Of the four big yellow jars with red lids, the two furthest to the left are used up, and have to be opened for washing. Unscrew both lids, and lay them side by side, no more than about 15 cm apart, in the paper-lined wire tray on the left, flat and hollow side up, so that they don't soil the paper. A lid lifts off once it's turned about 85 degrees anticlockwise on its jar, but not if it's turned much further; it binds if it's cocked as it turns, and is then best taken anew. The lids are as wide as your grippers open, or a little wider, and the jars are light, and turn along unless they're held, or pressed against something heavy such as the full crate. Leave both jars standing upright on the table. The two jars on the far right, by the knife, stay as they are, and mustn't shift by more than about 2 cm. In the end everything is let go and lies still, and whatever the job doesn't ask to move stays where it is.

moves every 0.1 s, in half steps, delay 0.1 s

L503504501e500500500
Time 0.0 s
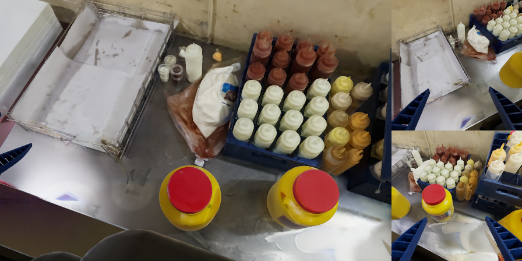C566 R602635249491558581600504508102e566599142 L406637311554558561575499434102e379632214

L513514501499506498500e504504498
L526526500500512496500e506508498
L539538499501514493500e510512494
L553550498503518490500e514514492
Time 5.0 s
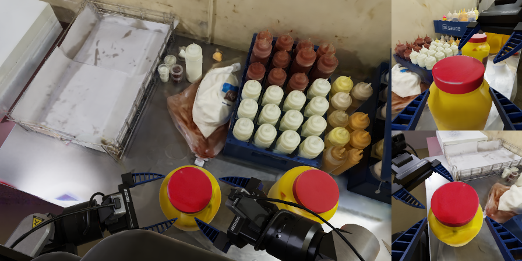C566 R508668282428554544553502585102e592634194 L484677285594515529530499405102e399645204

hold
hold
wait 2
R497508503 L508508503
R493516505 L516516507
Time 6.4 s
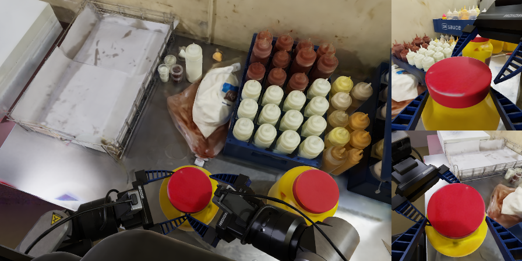C566 R503672285428554543552501585102e588639198 L492680287594515530530499405101e400649208

R495502504500500500460 L500504500500500500460
R499502503500500500460 L499504498500500500460
R500502500498500501460 L499504498498500501460
R500502500498500501460
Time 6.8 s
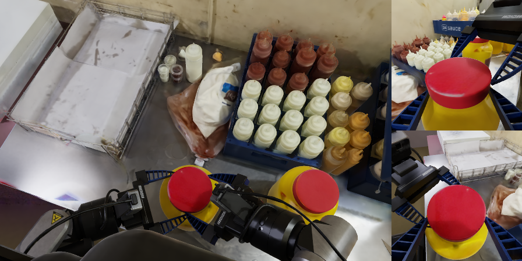C566 R502672285428554543552501585097e588640199 L492679287594514529530499405099e400649209

R500502500498500501460
R498502501500494500490 L500502500500506500490
R497502503500488500490 L503502501500512500490
R499502503498480501490 L503502501501520502490
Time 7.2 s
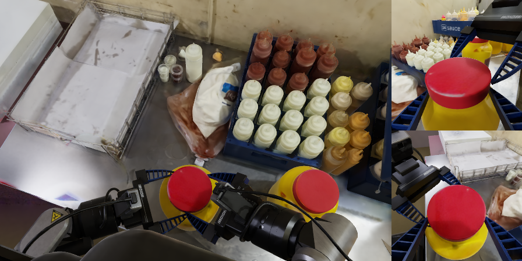C566 R502672286427554541550501587096e588639201 L492679288595514528528499404099e400650211

R499502503498476501490 L502504499501524502490
R501502502497472499490 L502504499500528500490
R500502500497468499490 L502502499498530501490
R501502502498468501490 L500502500498530501490
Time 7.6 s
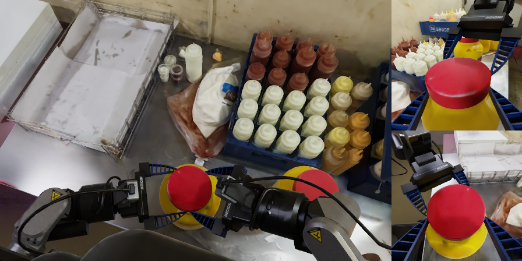C566 R503672287421554527533501594094e590637209 L492679289598514511512499401099e396652222

R501502502498470501490 L498502501500528500490
R502502504498470501490 L499504503501528502490
R503502507500468500490 L499502507501528502490
R504502509499470498490 L497504510501528502490
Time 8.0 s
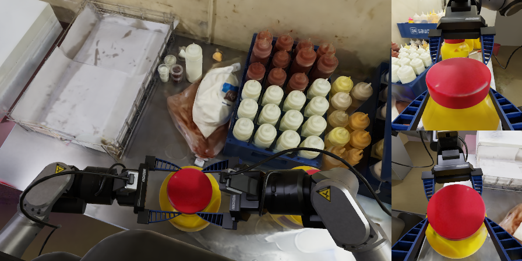C566 R504672287416554508510501599094e589635221 L492679289599514490490499400099e395653237

R502502510499470498490 L499504509501528502490
R502500510499470498490 L500504511501528502490
R500500511497470499490e487462573 L500502511501526502490
R500502511498470501490e485454575 L500502511501526502490e509478585
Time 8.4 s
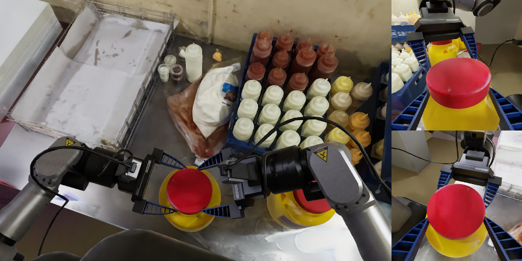C566 R504672289416554489487501599093e584633234 L491679290594514470470499405099e397653253

R502502510499470498490 L502504510501526502490e510472589
R500500506499482498490 L500504506501516502490
R499496503 L500504504
R500492500e516472507 L499504503
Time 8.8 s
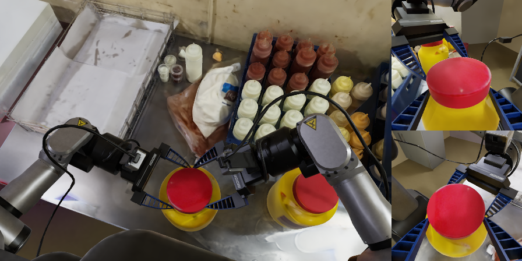C566 R504672290419554475472501596092e581627246 L492679291589514457457498410099e399650265

R499486498e520464507 L499504503e485482517
R502488499 L499504503e482478520
R502488499 L499504503
R499488498
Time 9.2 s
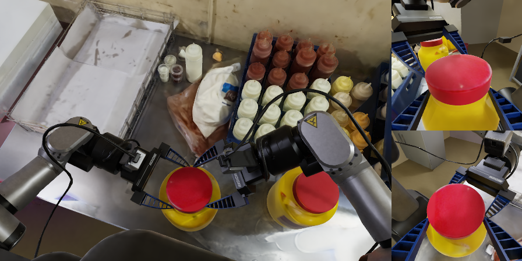C566 R504670290419554475472502596092e583622247 L492679291589514457456498410098e397648267

R499488498e513472505
R500488500e514466507 L499504503
R502490499 Le487482516
R501492497 Le485480517
